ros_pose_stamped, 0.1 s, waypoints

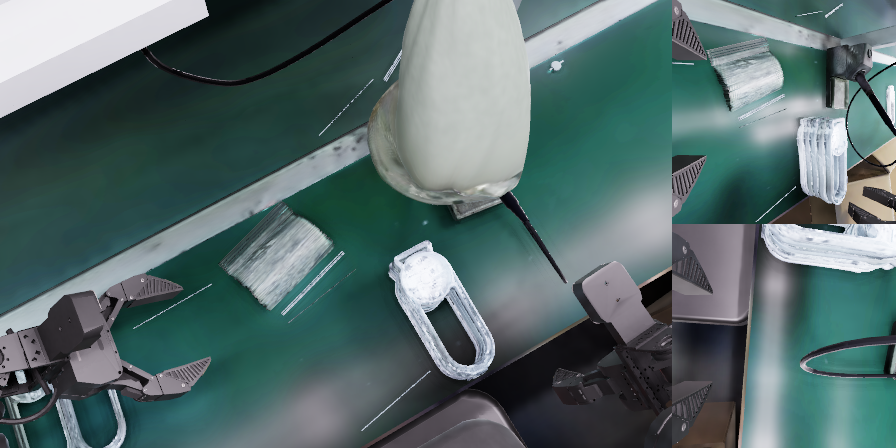R 103 -320 50, 20 -1 -98, 8 -100 2, 82. L 367 81 81, -6 -76 -65, -100 9 -2, 86. Camera 146 11 1051, 25 -14 -96, -49 -87 0
right_pose: {position: {x: 0.1027, y: -0.3201, z: 0.0501}, orientation: {x: 0.994, y: 0.039, z: 0.102, w: 0.008}}
right_gripper: {position: 0.0815}
left_pose: {position: {x: 0.3669, y: 0.0812, z: 0.0806}, orientation: {x: 0.608, y: -0.675, z: 0.289, w: 0.301}}
left_gripper: {position: 0.0862}

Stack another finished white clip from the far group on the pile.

right_pose: {position: {x: 0.1024, y: -0.3199, z: 0.0501}, orientation: {x: 0.994, y: 0.040, z: 0.102, w: 0.008}}
right_gripper: {position: 0.0816}
left_pose: {position: {x: 0.3898, y: 0.1537, z: 0.0703}, orientation: {x: 0.610, y: -0.674, z: 0.289, w: 0.300}}
left_gripper: {position: 0.0904}
